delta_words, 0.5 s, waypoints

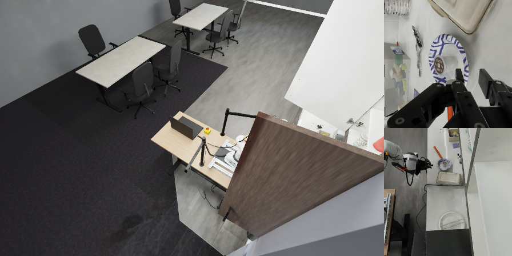R 1162 1777 1086, 74 61 -28, -60 79 15, 27. Camera 1880, 0 78 62, 100 0 0

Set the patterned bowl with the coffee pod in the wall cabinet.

R right 39 down 47 away 23 tipaway 2 ccw 1 tipright 4 close 1
